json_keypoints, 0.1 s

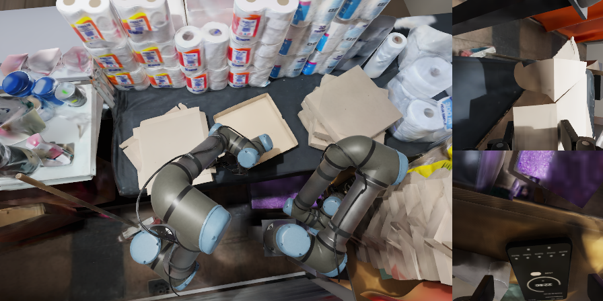R 189 -648 -120, 22 -51 -83, 92 40 0, 88. L 332 35 55, -19 78 -59, -10 59 80, 46. Camera 67 0 1205, 29 -4 -96, -4 -100 3
{"right": {"points": [162.5, -587.2, -20.5, 139.9, -669.7, -120.4, 238.6, -626.9, -120.2]}, "left": {"points": [355.3, -58.2, 126.3, 328.7, 54.9, 81.7, 335.3, 16.0, 28.4]}}

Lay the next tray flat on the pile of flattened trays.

{"right": {"points": [162.4, -587.1, -20.4, 140.0, -669.6, -120.3, 238.5, -627.0, -119.9]}, "left": {"points": [356.1, -57.5, 120.2, 331.0, 42.2, 56.9, 333.6, 26.3, 36.3]}}
